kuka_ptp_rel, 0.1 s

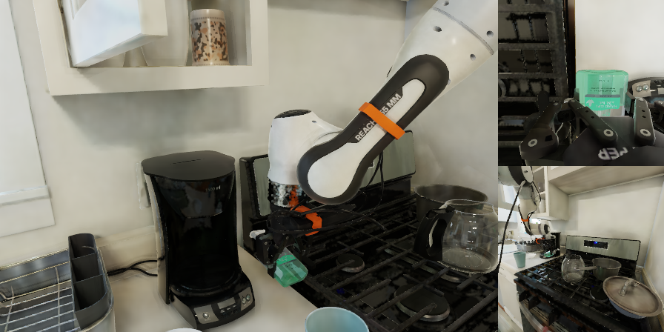R joints 19 27 9 -112 -14 143 37, 572 293 79, 12 -1 -99, -2 100 -1, 65. Camera 54 667 468, 84 -48 -24, -50 -86 -4

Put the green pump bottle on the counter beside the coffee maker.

PTP_REL {A1 -0.25, A2 1.08, A3 0.22, A4 1.29, A5 0.44, A6 -1.01, A7 -0.65}
GRIP(24.1)
